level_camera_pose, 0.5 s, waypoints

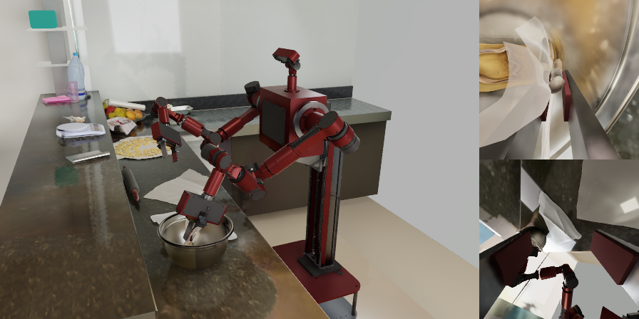R -309 634 1770, 21 71 -68, 47 53 70, 67. L -174 742 1264, -43 87 -23, -77 -48 -41, 12. Base. Head 4 42. Camera 831, 0 34 94, 100 0 0
R423658693521571432547553570067 L456685566457587477423452459012 B500500500 E500500

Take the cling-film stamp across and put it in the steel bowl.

R423658693522571433547553571066 L456685566457587476423451459042 E500499
